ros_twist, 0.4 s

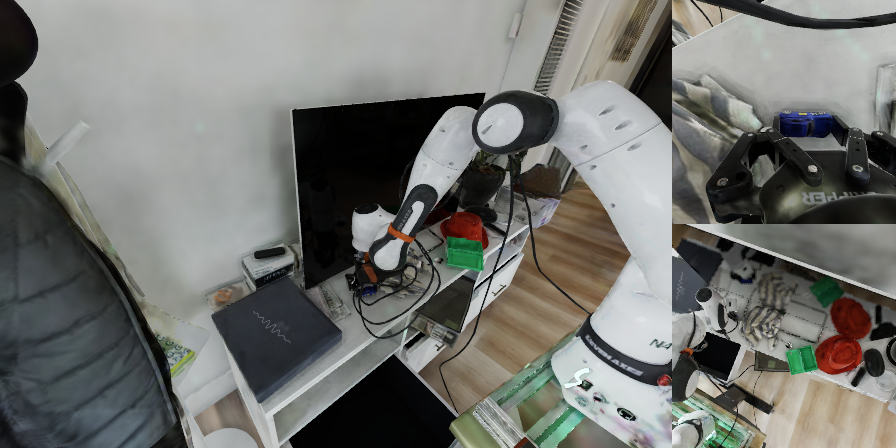R 532 195 512, -1 -7 -100, 19 98 -7, 67. Camera -28 632 1222, 75 -41 -52, -47 -88 2

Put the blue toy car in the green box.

twist: {linear: {x: 0.001, y: -0.043, z: 0.138}, angular: {x: 0.00, y: 0.00, z: -0.01}}
gripper: {position: 0.028}
